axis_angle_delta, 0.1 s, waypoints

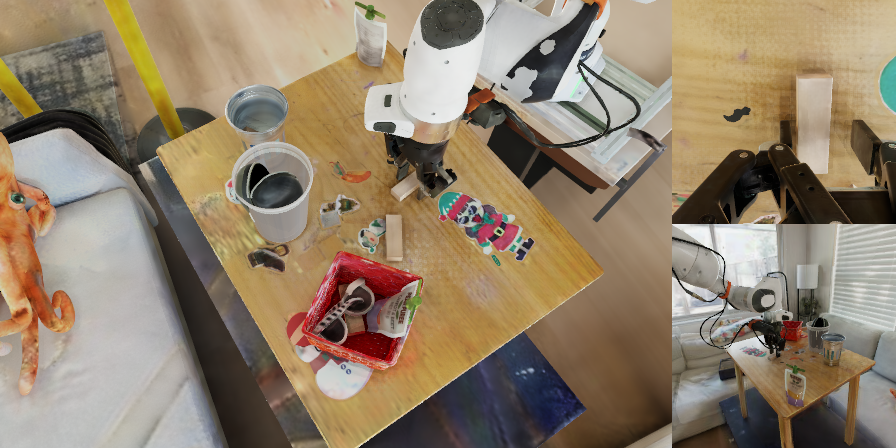R 585 74 20, 0 -1 -100, 4 100 -1, 48. Camera 985 340 775, -30 -35 -89, -75 66 -1

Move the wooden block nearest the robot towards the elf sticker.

position: -0.4 -0.5 -0.2; rotation: 0.20 -0.01 0.98 1.2; gripper: 0.8
